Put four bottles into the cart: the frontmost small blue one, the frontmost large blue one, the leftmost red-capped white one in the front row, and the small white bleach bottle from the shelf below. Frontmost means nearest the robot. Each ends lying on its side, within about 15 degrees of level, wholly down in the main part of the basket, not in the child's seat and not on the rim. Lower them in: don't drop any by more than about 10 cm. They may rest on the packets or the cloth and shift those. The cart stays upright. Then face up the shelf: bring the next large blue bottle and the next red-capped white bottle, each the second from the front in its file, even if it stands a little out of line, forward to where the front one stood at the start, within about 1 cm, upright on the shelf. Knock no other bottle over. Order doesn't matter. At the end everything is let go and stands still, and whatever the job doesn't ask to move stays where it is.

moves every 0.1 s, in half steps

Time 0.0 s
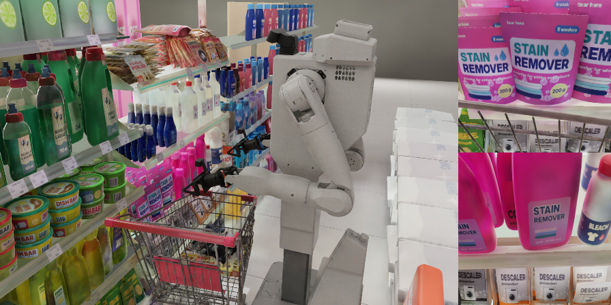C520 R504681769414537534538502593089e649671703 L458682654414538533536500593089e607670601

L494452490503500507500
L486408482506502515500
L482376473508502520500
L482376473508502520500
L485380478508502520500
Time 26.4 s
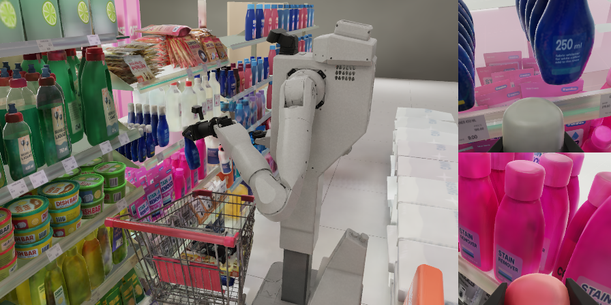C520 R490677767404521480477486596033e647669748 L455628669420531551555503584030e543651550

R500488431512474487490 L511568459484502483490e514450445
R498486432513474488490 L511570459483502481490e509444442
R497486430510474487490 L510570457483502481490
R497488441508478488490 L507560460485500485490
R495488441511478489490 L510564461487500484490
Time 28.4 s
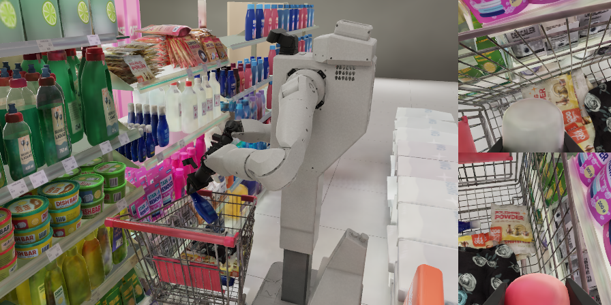C520 R481674697455561435413486547033e603668769 L462682634451582528561509579030e539614525

R468504433508486492490 L510570468484500483490e469484504
R469504430507486491490 L504564468484502483490
R470512437510488492490 L494560470485500485490
R470518443510490494490 L498568473485500485490
R472524447512492493490e439502467 L507574475486500482490e481524517
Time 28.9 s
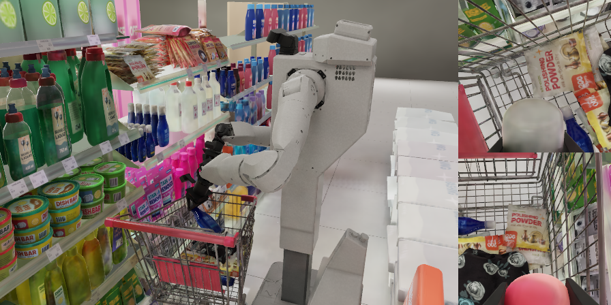C520 R476678681467569436407489535033e586668765 L463699627463591518563510577030e535617528

R475534454512494493490 L512576476485500480490e475518517
R477540455513494495490 L505572474483500481490
R481546460515496494490 L491566473482500483490
R482554471517500495490 L493572477485498485490e480536525
R480558478518502497490 L507578480489498483490e476526525
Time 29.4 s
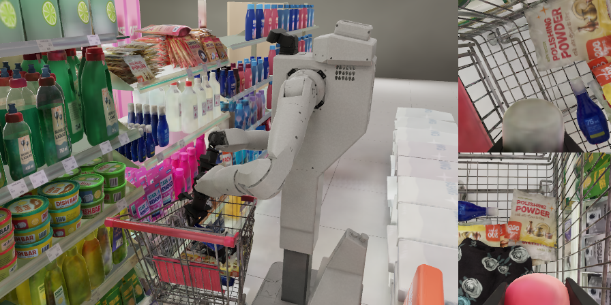C520 R472690672474578444405489529033e576668759 L466717622476597507565510575030e532624533

R483562479518502497490 L511578478488498481490
R488568486520504496490e487510462 L495568476486494486490
R486570493520506496490e494514459 L491564482487492490490
R491574493518506497490 L507568486488494487490e475524528
R498580490518506497490 L509568485490492487490e476520527
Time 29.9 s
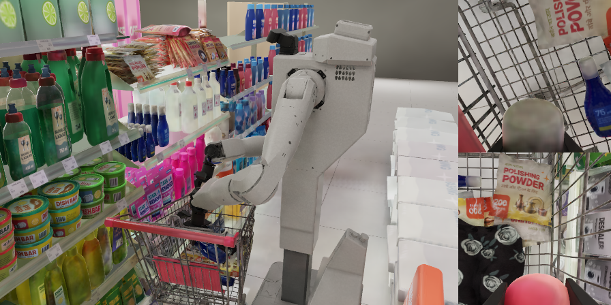C520 R469707670473587458405485529033e573669753 L467734618487599497563511577030e528632539

R499580492519506499490 L497562486492490490490
R496576495519508499490 L488558486491490495490
R492574497521508498490e501514450 L496564484491490493490
R492576497521508498490e502516443 L508570484489490489490e478524531
R495576489518508497490 L514572486489490489490e472518531
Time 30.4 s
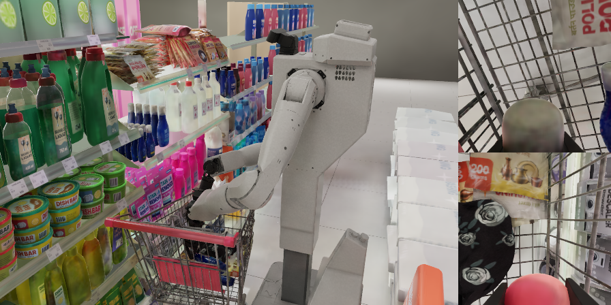C520 R466725671471593475407479530033e572672744 L466749614492599489557514581030e526639547

R501578487518506497490 L503566490492488490490
R499578492521506498490 L484560487491488495490
R496576495519506499490e503512434 L488560486490490496490
R494574496519508499490e504512427 L505566487490490491490e477522538
R496574491519508499490 L512568487492490490490e472518537
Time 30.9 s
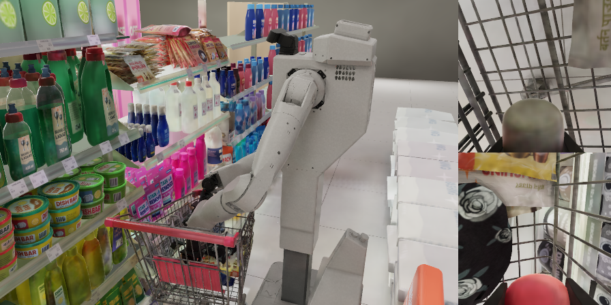C520 R465744672472596492408475531033e572674732 L465764611497598481550517585030e522646555

R508572482518506497490 L506560489492490492490
R502546488513504499490 L490536491494492496490
R498534494511504500490 L494530492494494496490e478506524
R494530500511504500490e503502449 L508530492495494493490e476500521
R496530500511504500490e504502446 L503526490496494495490
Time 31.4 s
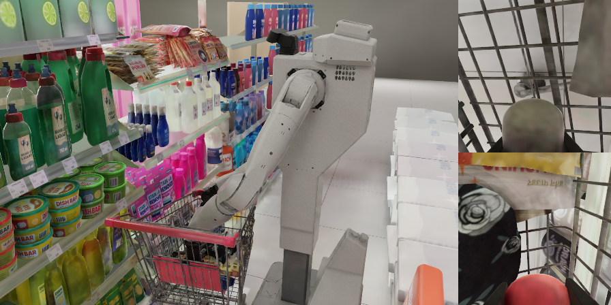C520 R464755671472596502409473531033e570674723 L464774611501598478545519587030e517648562

R502526488509504501490 L494520490497496497490
R513528484506502498490 L507520491496498495490
R504520494506502500490 L512518493495498493490e479496513
R503518497506502500490 L514520492495498493490e477492512
R497514499507502501490 L504514494
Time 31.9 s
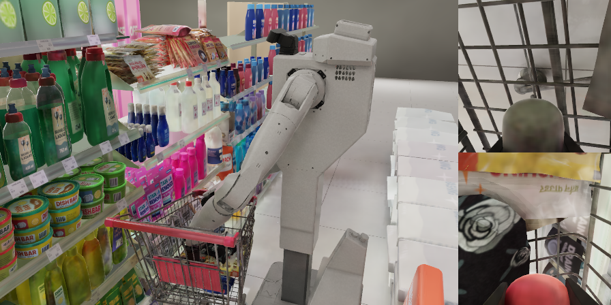C520 R466761670474596505409473531033e570674717 L465778609503597476543520588030e514648565

R497512497507502501490e501498465 L493508494
R497510497507502501490e503498466 L499508492497498497490
R503506492 L511510491498498494490e490496506
R508504488 L513508488e490494502
R506502493 L506502493
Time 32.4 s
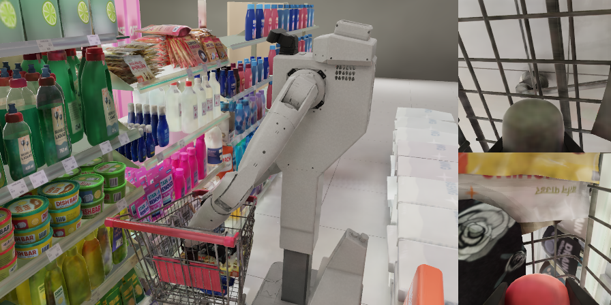C520 R465762670473596508409472530033e570673713 L463780609503597475542521588030e512648567

R505502496 L504500494
R503502497 L506500493
R503502497 L510502492
L510502492
L506502493
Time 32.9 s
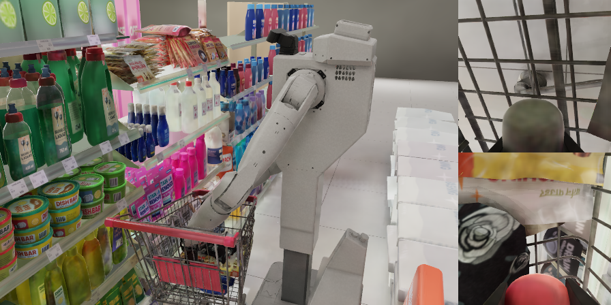C520 R465762669473596509409472531033e570673712 L463779609504597476542521588030e512648567

L507502495
L505502496
L503502497
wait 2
R500496500500500500519 L500496500500500500540
R500492500500500500519 L500494500500500500540
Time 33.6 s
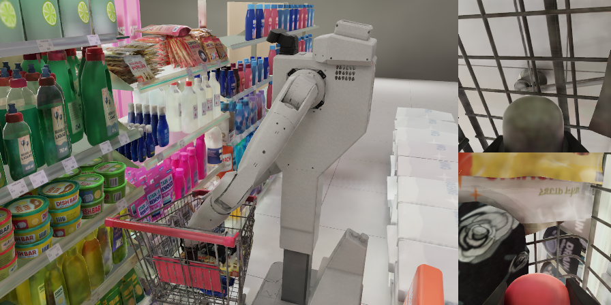C520 R465762669473596509409471531041e571674713 L464779609504597475543521588044e512647566

R511458495500500500518 L500452500500500500540
R526430494 L500412506501500502535
R528412506492500501500 L498386512509502507521e487422425
R528414525489502505500e557520544 L493382505512504514510e488410418
R528416547484504509500e581524538 L492374508520508522500
